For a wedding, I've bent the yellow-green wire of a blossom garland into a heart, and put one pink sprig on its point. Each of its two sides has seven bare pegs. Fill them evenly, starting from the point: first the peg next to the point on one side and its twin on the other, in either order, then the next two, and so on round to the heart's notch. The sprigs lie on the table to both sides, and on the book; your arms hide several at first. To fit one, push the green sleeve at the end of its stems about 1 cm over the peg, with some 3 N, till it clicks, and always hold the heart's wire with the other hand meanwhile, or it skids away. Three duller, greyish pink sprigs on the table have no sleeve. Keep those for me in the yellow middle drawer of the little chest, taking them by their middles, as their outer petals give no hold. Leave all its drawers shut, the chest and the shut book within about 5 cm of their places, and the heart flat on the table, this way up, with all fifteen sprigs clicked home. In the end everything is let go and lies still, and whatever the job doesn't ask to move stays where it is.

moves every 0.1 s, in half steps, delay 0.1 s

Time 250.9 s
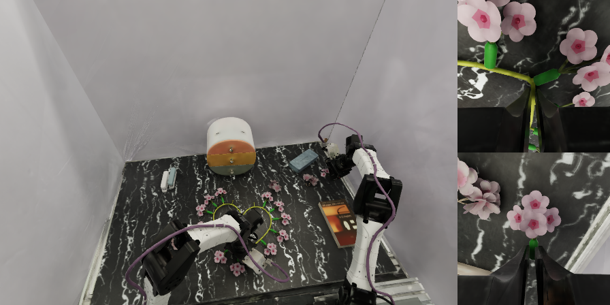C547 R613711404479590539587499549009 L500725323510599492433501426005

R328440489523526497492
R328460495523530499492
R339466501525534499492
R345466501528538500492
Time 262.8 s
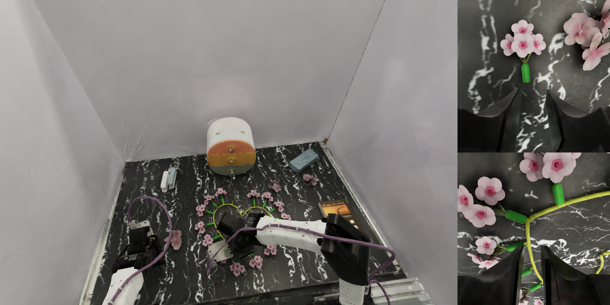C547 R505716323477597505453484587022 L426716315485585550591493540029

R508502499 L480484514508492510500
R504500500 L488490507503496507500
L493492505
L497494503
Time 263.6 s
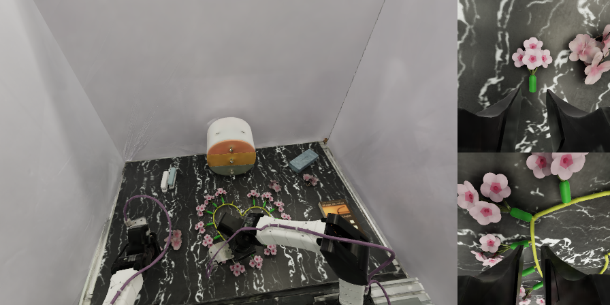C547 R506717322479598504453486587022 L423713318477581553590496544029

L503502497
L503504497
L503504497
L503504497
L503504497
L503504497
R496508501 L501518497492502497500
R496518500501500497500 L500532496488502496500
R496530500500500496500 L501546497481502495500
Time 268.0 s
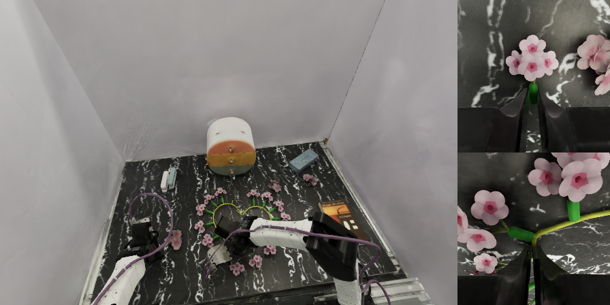C547 R505724323482598503452488587005 L422719319479585548590497543009

R504502499 L566386551523520504492
R504502499 L603416575506528500492
L622446589499528498492
R504502499 L629476602497526499492
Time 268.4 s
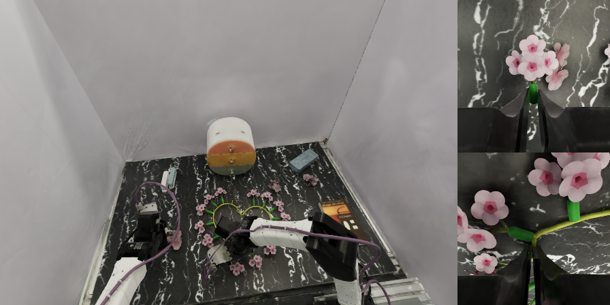C547 R505724323482598503452488587005 L433703329485578561595496529009

R504502499 L630486610500526500492
L629482623508524499492
L633476634514526497492
L638470641517526495492
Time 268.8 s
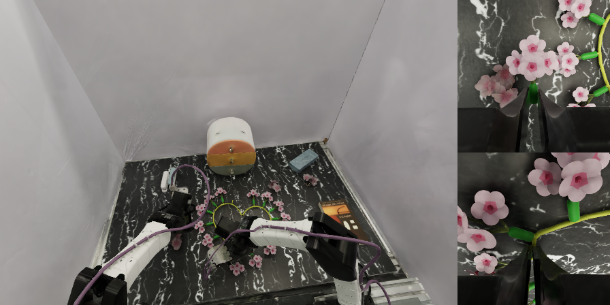C547 R505724323482598503452488587005 L453705344493583556599500512009

L640468640519528494492
L642470640519530494492
L642472635518534497492
L636474627516536498492
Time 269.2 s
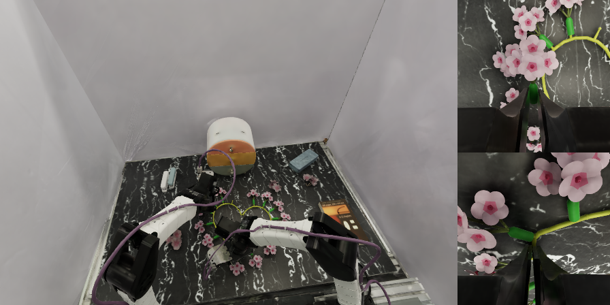C547 R505724323482598503452488587005 L474705365501581559600500499009

L632476615514536499492
L613488591512534497492
L597498571510532498492
L567524538506530500492
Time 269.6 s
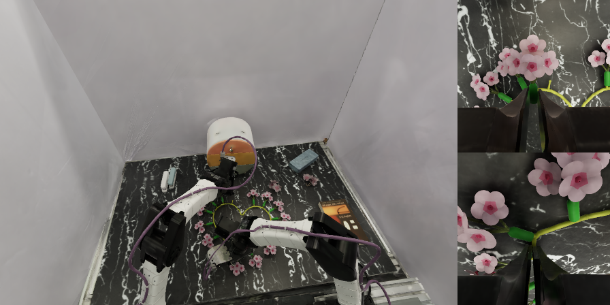C547 R505724323482598503452488587005 L492705384509577564599501485009

L549540519506526498492
L533546508505520496492
L529546508509516494492
L526538507508512493492
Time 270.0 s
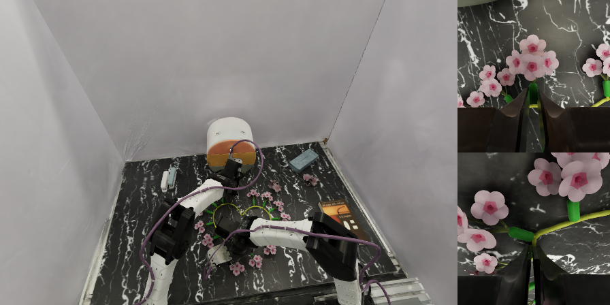C547 R505724323482598503452488587005 L496713387513578562597503476009

L526528505508510493492
L526514505505510491492
L526506505505508491492
L525502503505508491492
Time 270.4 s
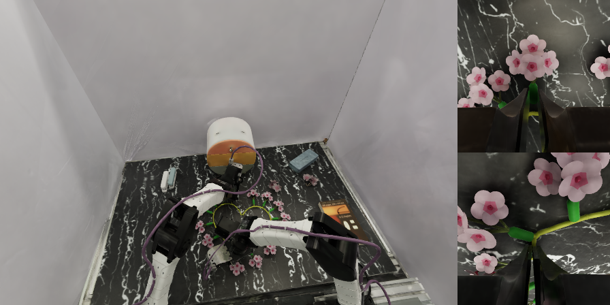C547 R505724323482598503452488587005 L496719387513578561597503475009

L522506500504508494492
L521504498504508494492
L521502498504508494492
L522498500504508494492
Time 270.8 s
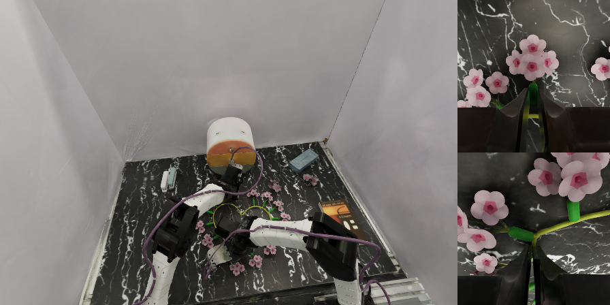C547 R505724323482598503452488587005 L496720387514578561597503475009

L522496502504508494492
L522494502504508494492
L522494502504508494492
L520494501504506494492
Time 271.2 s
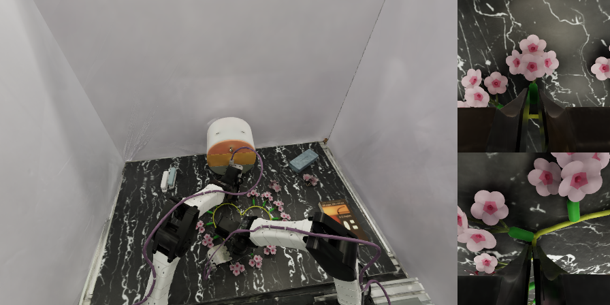C547 R505724323482598503452488587005 L497720387515577562597502474009

L513496501502504495492
L506498500
hold
hold
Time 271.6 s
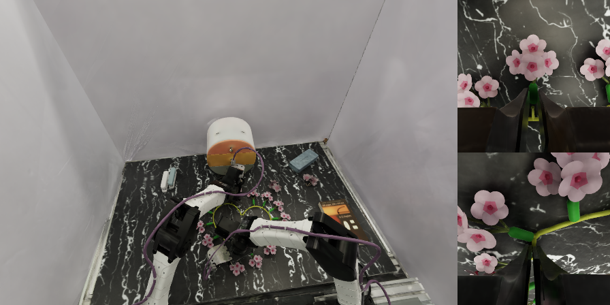C547 R505724323482598503452488587005 L499720387518576562596500472009

hold
L496498500
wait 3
L496498501
hold
hold
L495498498
L492498497498496501492
L494496496
L496492500
